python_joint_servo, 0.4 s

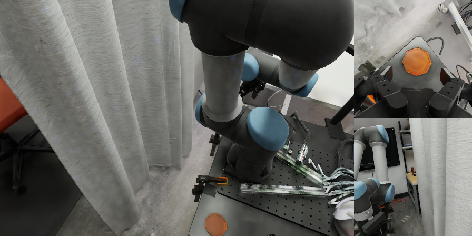R joints -284 -107 155 -136 -91 -62, 72 -261 68, -1 2 -100, -67 -74 -1, 81. Camera 96 429 734, 24 -58 -78, -92 -38 0
arm.servo_j([-4.951, -1.875, 2.697, -2.380, -1.583, -1.077])
arm.gripper.move(0.081)

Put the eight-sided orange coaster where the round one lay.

arm.servo_j([-4.952, -1.983, 2.650, -2.227, -1.583, -1.078])
